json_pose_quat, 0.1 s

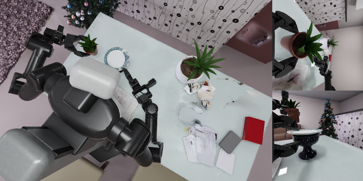R 319 75 148, 36 90 -25, -7 -24 -97, 38. L 290 308 251, 40 -82 -41, -90 -44 1, 78. Camera 52 -214 1199, 18 13 -97, 58 -82 0
{"right": {"position": [0.319, 0.075, 0.148], "rotation": [0.599, -0.778, 0.143, -0.124], "gripper": 0.038}, "left": {"position": [0.290, 0.308, 0.251], "rotation": [0.291, 0.713, -0.442, 0.460], "gripper": 0.078}}

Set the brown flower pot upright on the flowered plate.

{"right": {"position": [0.314, 0.062, 0.152], "rotation": [0.600, -0.777, 0.143, -0.123], "gripper": 0.040}, "left": {"position": [0.289, 0.308, 0.251], "rotation": [0.291, 0.712, -0.443, 0.460], "gripper": 0.037}}
